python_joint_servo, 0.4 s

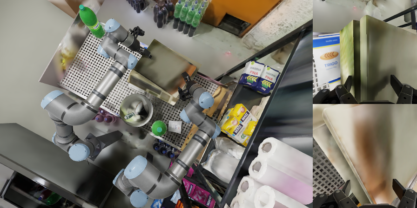R joints 85 -57 69 -122 -59 -155, 804 -42 274, 33 49 -81, 30 76 58, 88. L joints 92 -52 57 -105 -126 -4, 789 257 273, 15 -59 -80, 0 -81 59, 82. Camera 493 -39 1333, 6 5 -100, 58 -81 -1
right.servo_j([1.490, -0.998, 1.211, -2.129, -1.035, -2.713])
right.gripper.move(0.088)
left.servo_j([1.609, -0.899, 1.003, -1.831, -2.202, -0.068])
left.gripper.move(0.082)

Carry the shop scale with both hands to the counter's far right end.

right.servo_j([1.467, -0.992, 1.205, -2.115, -1.012, -2.744])
left.servo_j([1.575, -0.894, 1.008, -1.863, -2.208, -0.103])
